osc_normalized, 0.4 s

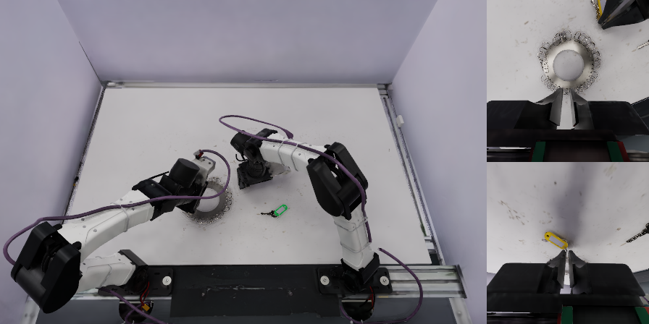R 301 5 23, 8 5 -100, -95 -31 -9, 4. L 219 151 73, 48 -26 -83, -49 -87 -1, 15. Camera -172 9 946, 52 0 -86, -1 -100 0

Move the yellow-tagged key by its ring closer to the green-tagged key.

[-0.008, 0.006, -0.004, 0.000, 0.000, 0.000, 1.00, 0.000, 0.000, 0.000, 0.000, 0.000, 0.000, 0.67]
